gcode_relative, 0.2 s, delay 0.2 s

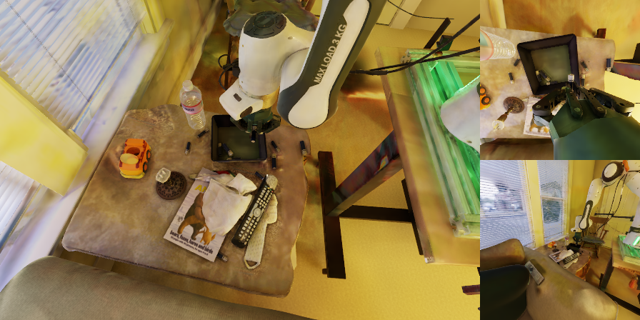R 491 -10 118, 1 -2 -100, -100 4 -1, 14. Camera 496 383 721, 4 -45 -89, -100 -9 0

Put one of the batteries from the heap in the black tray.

G91 G1 X-0.7 Y1.7 Z-12.5 A-0.1 B-0.1 C0.2 S0.3
